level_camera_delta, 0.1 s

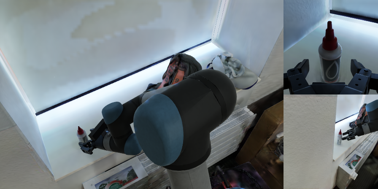R -250 847 533, -75 51 43, 50 0 87, 68. Camera 933, -1 73 68, 100 1 0

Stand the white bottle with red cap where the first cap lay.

R513490494500500500501
